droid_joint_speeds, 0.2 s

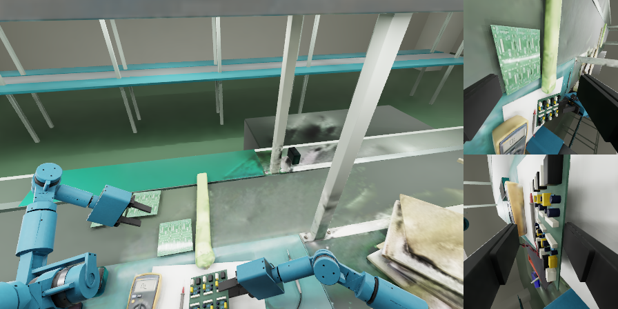R joints 123 -81 28 86 77 -46 -140, 355 20 66, -4 88 -47, 2 -47 -88, 42. L joints -125 -91 73 -79 -45 109 -13, 566 323 139, 14 -77 -62, 11 -61 79, 72. Torso joints 255. Base. Camera 56 -1 773, 81 1 -58, 0 -100 -1

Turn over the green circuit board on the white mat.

[-0.01, -0.02, -0.01, -0.05, 0.01, 0.02, -0.03, 0.17, 0.00, 0.00, 0.00, 0.00, 0.00, 0.00, 0.00, 0.00, 0.000, 0.000, 0.000, 0.00]
